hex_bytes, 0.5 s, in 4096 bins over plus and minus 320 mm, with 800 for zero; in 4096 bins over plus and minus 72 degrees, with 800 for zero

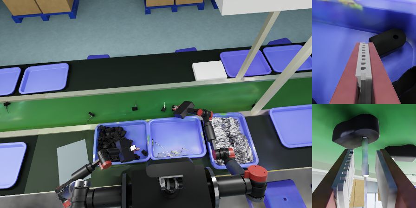R 115 1297 756, -52 67 53, -67 6 -74, 17. L -162 1289 420, 63 71 31, 34 11 -93, 0. Camera 1347, -2 85 52, 100 3 0

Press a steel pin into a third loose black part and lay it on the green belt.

7F18027BF800800800C3881382983F800800800FFF
